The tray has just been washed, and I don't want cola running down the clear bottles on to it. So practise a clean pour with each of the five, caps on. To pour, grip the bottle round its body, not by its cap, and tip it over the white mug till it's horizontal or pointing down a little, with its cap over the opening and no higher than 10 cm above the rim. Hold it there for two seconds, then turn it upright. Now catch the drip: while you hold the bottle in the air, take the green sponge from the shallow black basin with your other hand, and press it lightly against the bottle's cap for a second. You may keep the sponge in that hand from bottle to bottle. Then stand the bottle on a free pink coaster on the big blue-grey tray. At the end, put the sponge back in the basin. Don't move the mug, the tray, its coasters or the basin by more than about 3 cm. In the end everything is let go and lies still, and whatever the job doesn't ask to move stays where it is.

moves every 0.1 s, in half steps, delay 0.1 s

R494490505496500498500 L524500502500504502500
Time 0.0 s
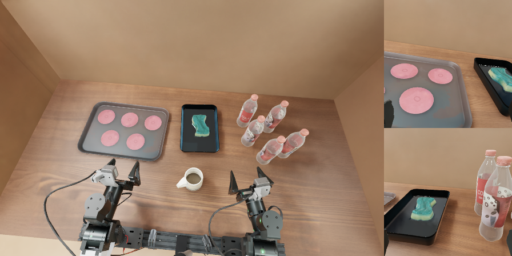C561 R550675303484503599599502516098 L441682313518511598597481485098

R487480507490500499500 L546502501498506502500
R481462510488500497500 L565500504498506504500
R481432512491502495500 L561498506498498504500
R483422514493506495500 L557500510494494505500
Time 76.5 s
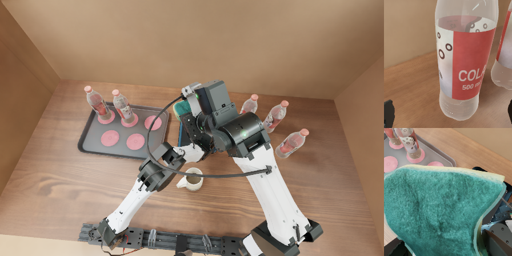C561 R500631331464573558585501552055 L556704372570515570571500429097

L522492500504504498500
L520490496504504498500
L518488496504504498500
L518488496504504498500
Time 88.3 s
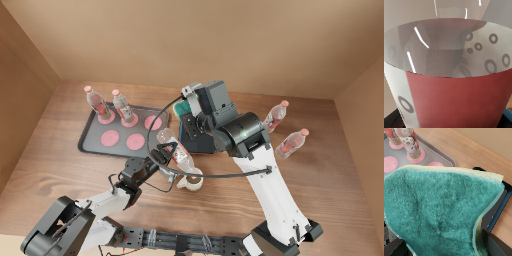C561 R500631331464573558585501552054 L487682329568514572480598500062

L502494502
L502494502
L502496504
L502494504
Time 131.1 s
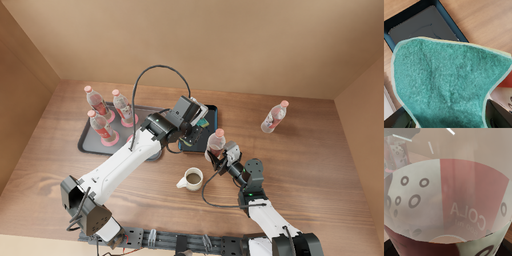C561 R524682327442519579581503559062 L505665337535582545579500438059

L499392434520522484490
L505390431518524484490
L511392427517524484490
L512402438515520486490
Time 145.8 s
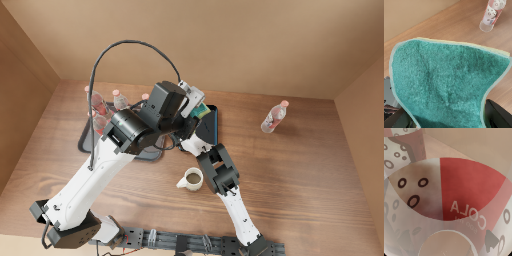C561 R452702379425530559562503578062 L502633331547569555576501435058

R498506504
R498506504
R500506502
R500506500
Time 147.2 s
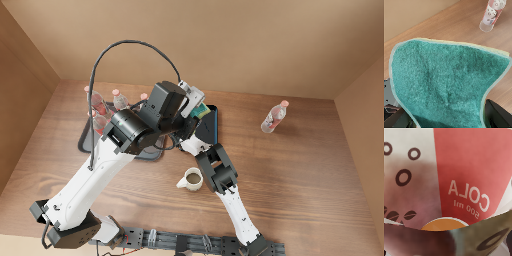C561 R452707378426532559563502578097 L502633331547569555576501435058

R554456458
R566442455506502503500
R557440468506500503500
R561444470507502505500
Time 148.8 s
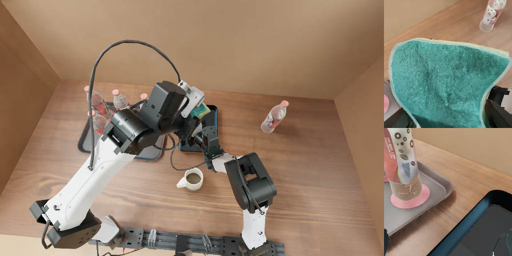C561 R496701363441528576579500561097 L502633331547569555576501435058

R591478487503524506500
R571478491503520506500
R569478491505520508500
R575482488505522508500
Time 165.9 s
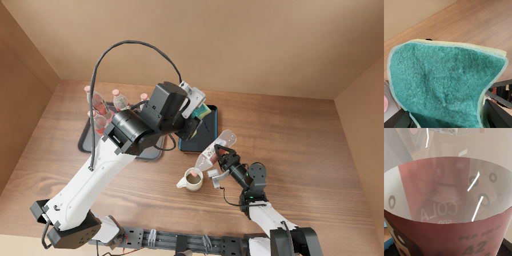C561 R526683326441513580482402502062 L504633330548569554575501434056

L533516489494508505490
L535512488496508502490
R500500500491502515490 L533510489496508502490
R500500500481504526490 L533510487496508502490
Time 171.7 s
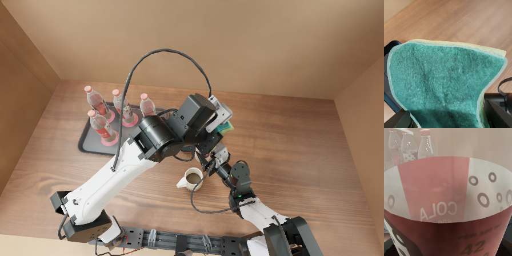C561 R510680327440513579579501561062 L519637320555572542562498422056

R453490537500518502490 L471446515517490486490
R456496539498520500490 L469442515519490486490
R448496541498520500490 L469442515518490484490
R428492543500518502490 L467442515518488484490
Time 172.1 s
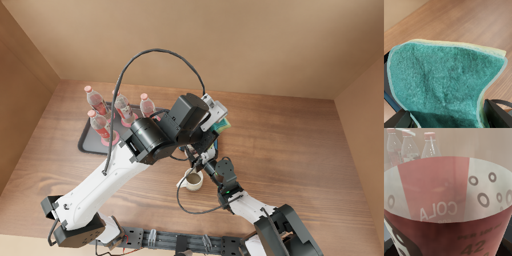C561 R499679331442513581581501558062 L517633321557568546564498423056

R449496535500516502490 L471448515517490488490
R451502535498518500490 L471446515517490486490
R444500538500518500490 L471448515519490486490
R424500540500516502490 L467446515519488486490
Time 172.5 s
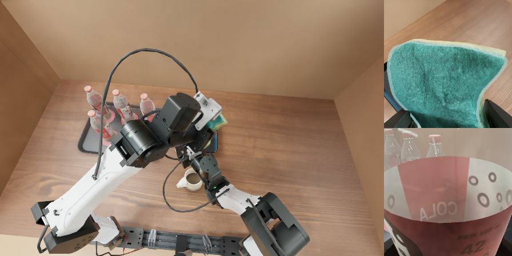C561 R488679335445513583584500555062 L514630321559563550565498424056

R447504529498514500490 L471448511517490488490
R449512529498516500490 L469446513519490486490
R441512534500516500490 L469446515519488486490
R423516538500516500490 L465444514519488486490
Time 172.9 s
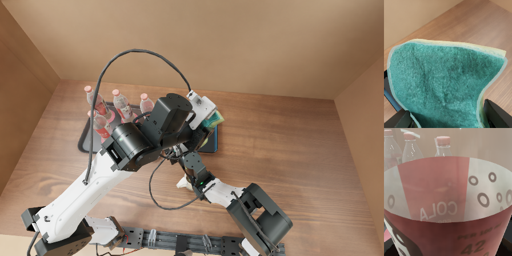C561 R477680339448513585585500552062 L511627322561559553566498425056

R444514528498514500490 L471448513517490488490
R450516527498514500490 L471452513517490488490
R445516530500514502490 L475454513517490490490
R427522533500514502490 L479460512515492492490
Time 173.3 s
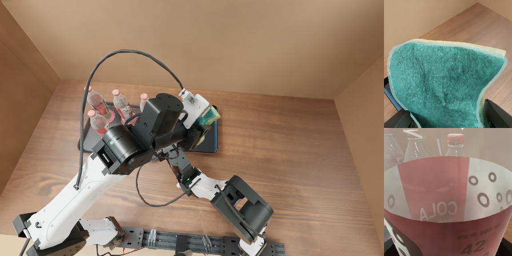C561 R467682343451512587587500549062 L509624322562555556568498426056

R421530530498514500490 L481462512513492493490
R421532530498514500490 L483464512512492495490
R446522524498514500490 L485464512512492495490
R448522523500514500490 L485464512511492493490
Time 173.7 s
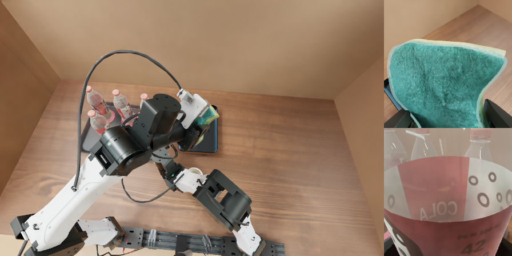C561 R454687347454513588588500547062 L508624322562554556568498427056

R440524526500514500490 L485464512511492493490
R425530530500514502490 L485466510512492495490
R443530518498512500490 L488474505510494497490
R449536515498512500490 L493480507508496497490
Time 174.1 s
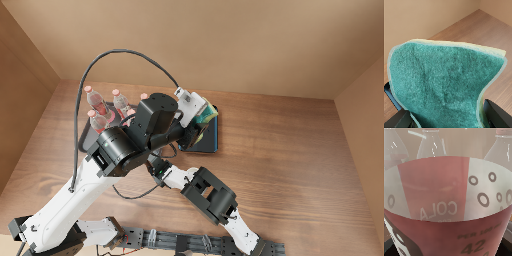C561 R443690351457513589590499544062 L507621323563551559569499428056

R454534519500512500490 L497488506
R452536519500512500490 L496492504
R463536510498510498490 L498494502
R474538505498508500490 L500494500
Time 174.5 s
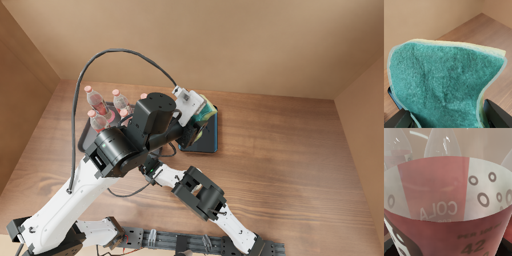C561 R437694354460513591591499541062 L507620323562550561570500428056

R482536506500508502490 L500494500
R486534505500506502490 L500496500
R488534503500506500490
R488524501
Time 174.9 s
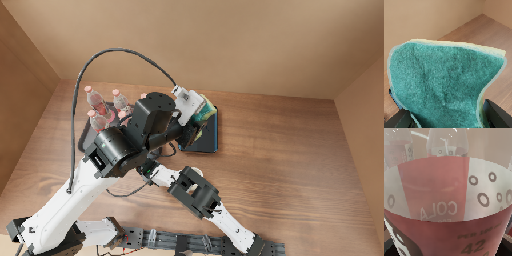C561 R435699354460514591592499540062 L507620324562549561570501428056

R490518501
R492518499
R492522499
R492528499
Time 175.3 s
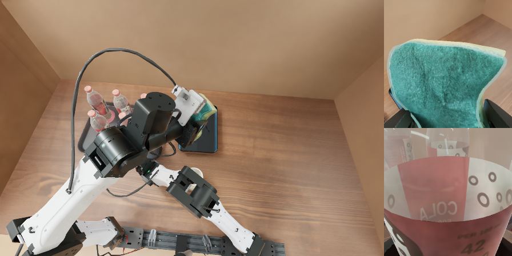C561 R435700355461513591592499540062 L507620324562549561570501429055

R492526497
R494518497
R494510497
R494510499
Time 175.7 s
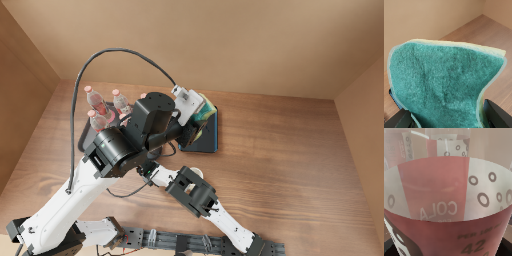C561 R435702355461513591592499540062 L507619324562549561570501429055

R494510499
R494510497
R494510497
R496510498
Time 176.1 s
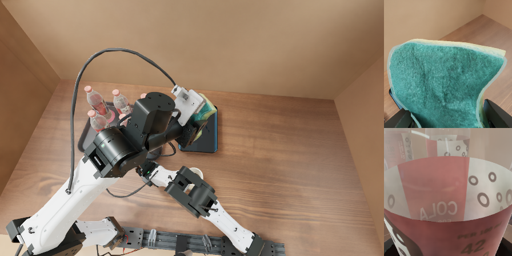C561 R434702355462512592592499538062 L507619324562549561570501429055

R498508498
R500508498
R500508498
R500508498
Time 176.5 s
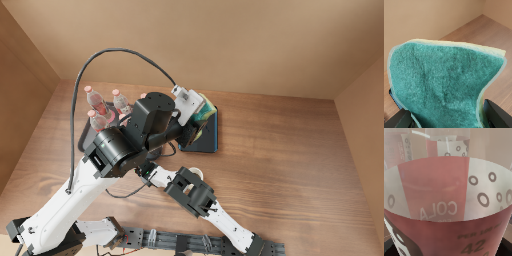C561 R434702355463512592593500538062 L507619324562549561570501429055

R500508498
R500508498
R500508498
R500508498
R500508498
R500506498
R500506498
R500506500
R500506500
R500506500
R500506500
R500506500
R500506500
R500506500
R500506500498500500537
R500506500498500500537
R500500500500500500522
R500486502
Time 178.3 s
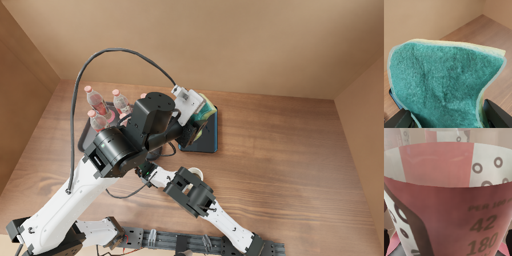C561 R434705354463514592593499537097 L507619324562549561570501429055

R500482502
R500482502
R508480483 L503522510494498505490
R514476462500502500500 L506544521491496509490
R522472441498504500500 L509570533487494513490
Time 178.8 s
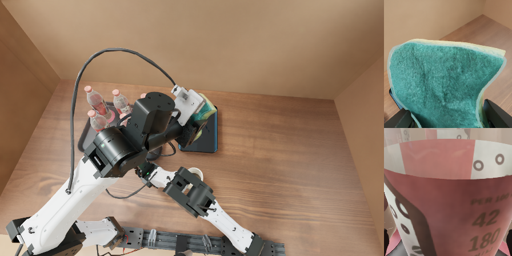C561 R434707353463515592592499538097 L506619324562549562570501429055

R527450429500506502500 L515596545482494516490
R531428431503508506500 L519616550478494520490
R531428453505510508500 L516602541480494518490
R540434460503508508500 L516598537482494516490
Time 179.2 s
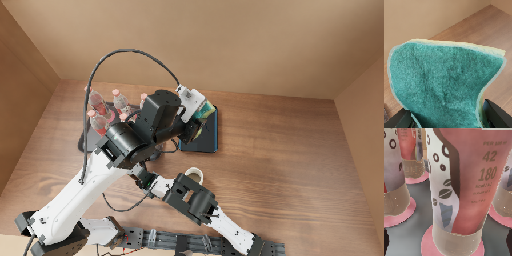C561 R436704340462517591592497539097 L507630330556557560573501431055

R552444457503506506500 L514596539482494516490
R557444448500502504500 L513610545480494518490
R542444458503502506500 L512600537480494518490
R544440459503498506500 L512602535480494518490
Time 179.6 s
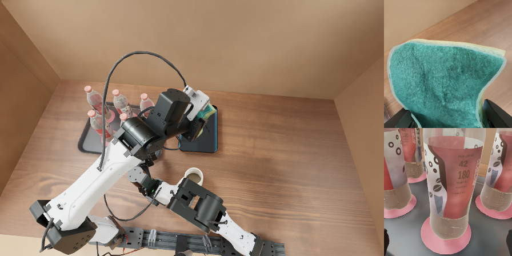C561 R442700333462518591592497539097 L509641336551564557574501433055

R554442456503496506500 L512602537480494516490
R561444452502494504500 L508610543478492518490
R543448464503494506500 L507592533482494516490
R540450462503492506500 L509588531481494514490
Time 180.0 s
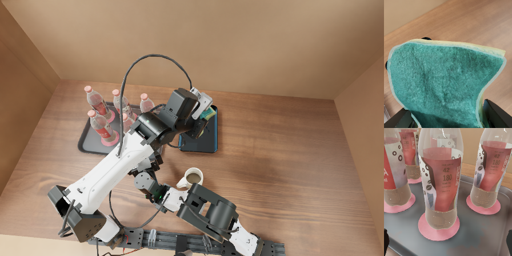C561 R450694327461517591592498540097 L510653341545572553576501435055

R548454457502488504500 L507586533483492514490
R557450452502486504500 L508596541481490514490
R544452461502488504500 L508580535483492512490
R544454461502486504500 L508576537483490512490
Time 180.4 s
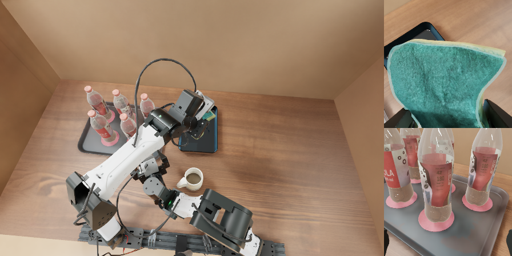C561 R457689321457516589590499544097 L511666345539579547577500436055

R552462459502486502500 L508574539485490512490
R561464452504484502500 L508586543483490512490
R549466465504488502500 L503582532483490512490
R551470465504486502500 L503586530483490512490
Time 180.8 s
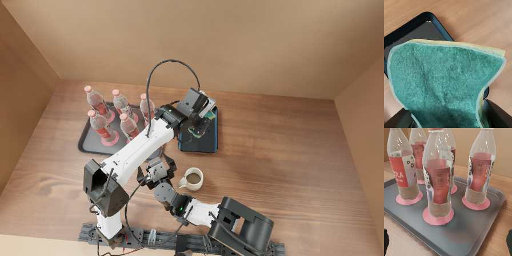C561 R464684314450515585586501550097 L512675351534583543578500438055

R558474462504486500500 L505584530483490512490
R570472455504484500500 L505594534483490512490
R555474466506488501500 L501584526485490512490
R553478469504488500500 L498590522485490512490
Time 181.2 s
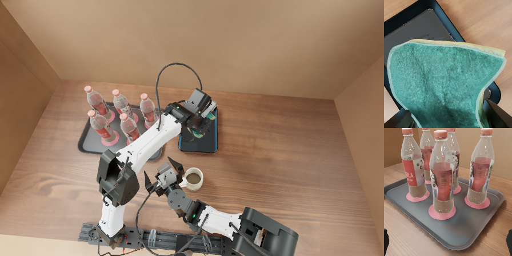C561 R471679307443513581582502557097 L513686355529587538580500439055

R557488464504488496500 L500588524487490509490
R566480459504488498500 L503598526487490509490
R550482473504492500500 L500610524489490509490
R531494487 L500614518489492509490
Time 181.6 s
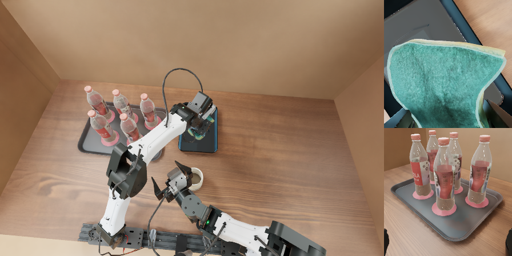C561 R479675302439511578579502562097 L514698359526590535581499441055

R518510496 L497610510489492509490
R518516498499500494500 L490604503489492509490
R518514498 L487602495489494509490
R518514500 L485598489487494509490
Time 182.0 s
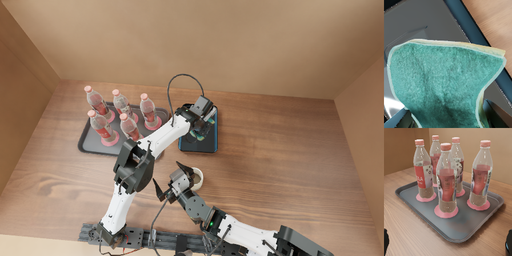C561 R479675301438512577578502562097 L516707362526590536581499442055

R514508501 L485592487487494509490
R508502499 L485586487489494509490
R504500500 L484580485489494509490
L484576485489494509490
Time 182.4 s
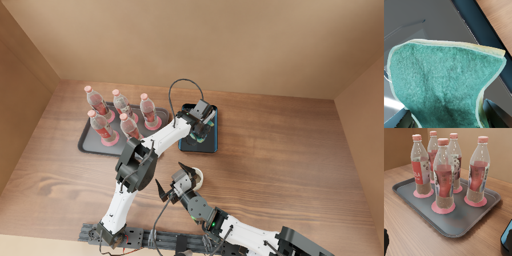C561 R481676301438512578578501562097 L516712362526590535581499442055

L485574487489494509490
L484574485489494509490
L482574486489494509490
L482572486489494509490
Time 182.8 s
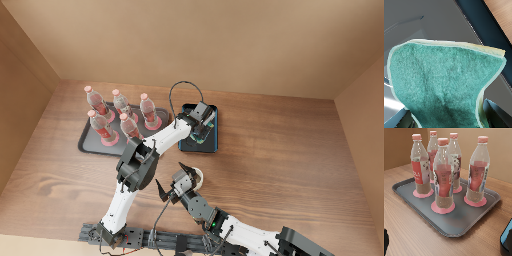C561 R481676301438513578578501562097 L516715362526590535581499442055

L482566486489494509490
L482562486489494509490
L482558486489494509490
L484556485489494509490
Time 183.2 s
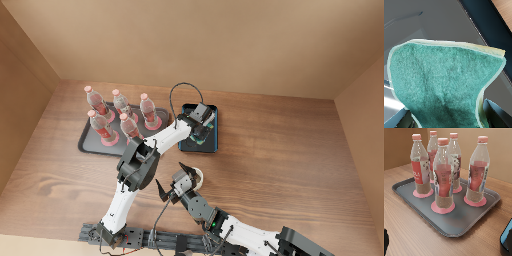C561 R481676301438513578578501562097 L516717362526590535581499442055

L484556485489494509490
L484556485489494509490
L485548487491496509490
L489528491494496505490
L493510495
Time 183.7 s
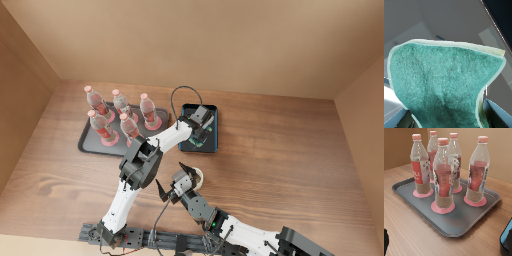C561 R481676301438513578578501562097 L514722361522592533583500444055

L495508494
L498506496
L498506496
L498506496
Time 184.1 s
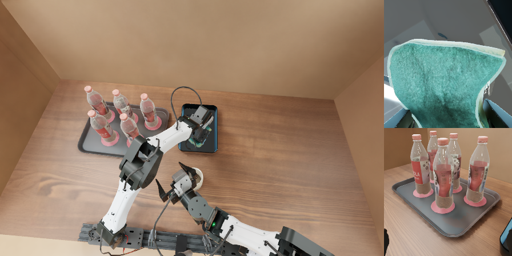C561 R481676301438513578578501562097 L514723361522592533583500444055

L498506496
L498504496
L498504496
L498504496
L498504496498502502540
L498504496498502502540
L500500500500502500529
L505492506
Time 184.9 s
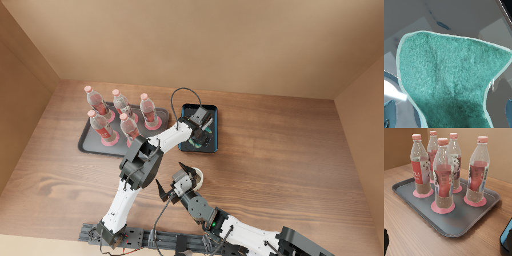C561 R481676301438513578578501562097 L513725359520593531583500444094

L507488507
L507488507
L507488507
L507488507
L505464508
L505440506
L507392507
L511346513508500495500
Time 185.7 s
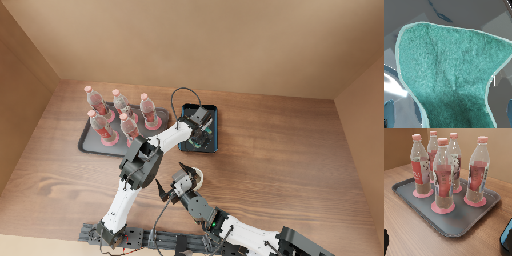C561 R481676301438512578578501562097 L511723357517595527583500444095

L518360520511500491500
L518380522515500488500
L511406511511500491500
L507428505509502493500
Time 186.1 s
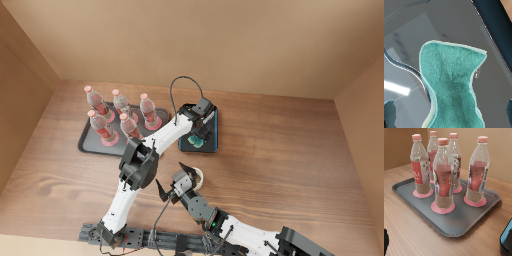C561 R481676301438512578578501562097 L512711359518594527583500445095

L509434507509502493500
L509440505509500493500
L509440507509500493500
L507444505509500493500
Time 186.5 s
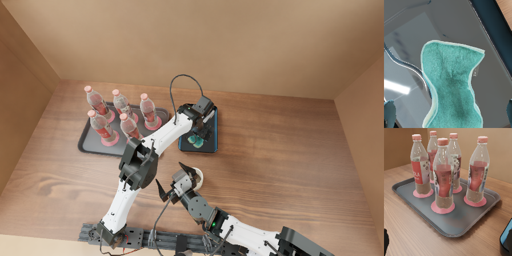C561 R481676301438512578578501562097 L513709359518594528583500445095

L509444505509502493500
L506450503509502493500
L506460503508500495500
L504478502
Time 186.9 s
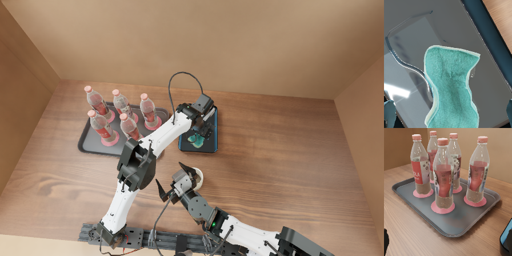C561 R481676301438512578578501562097 L513703360521593531583500445095

hold
L498510496
L498510498
L498510498
L498510498
L498510498
L498510498
L498508498
L498510498
L498508498
L498508498
L498508498
L500508498
L500508498
L498508498
L498508498
L500508498
L500508498
L498508498
L498508498
L500506498
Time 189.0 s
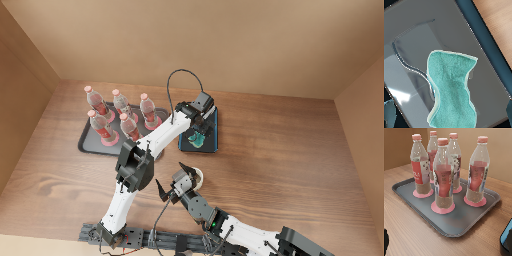C561 R481676301438512578578501562097 L513702361521592532583500445095

hold
hold
hold
hold
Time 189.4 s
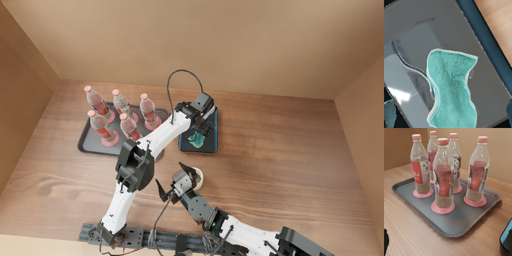C561 R481676301438512578578501562097 L513702361521592532583500445095

hold
hold
hold
hold
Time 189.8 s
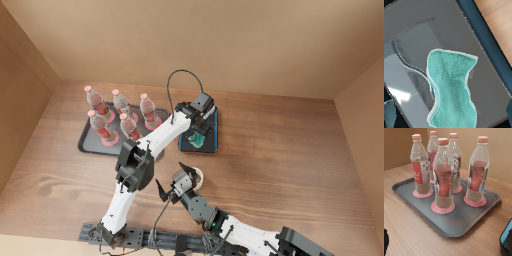C561 R481676301438512578578501562097 L513702361521592532583500445095

done
